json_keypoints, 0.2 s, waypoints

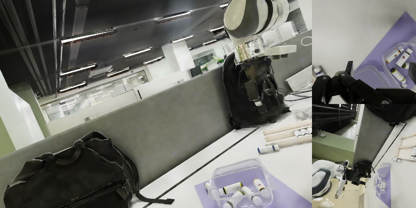R 446 10 227, -5 10 -99, -15 98 11, 84. Camera 51 592 415, 88 -47 -6, -46 -81 -37
{"arm": {"points": [451.8, -1.4, 346.6, 453.6, -40.6, 221.9, 437.8, 61.5, 232.8]}}

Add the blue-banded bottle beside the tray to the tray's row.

{"arm": {"points": [488.3, -22.8, 327.4, 494.2, -62.2, 203.7, 471.5, 34.8, 212.1]}}
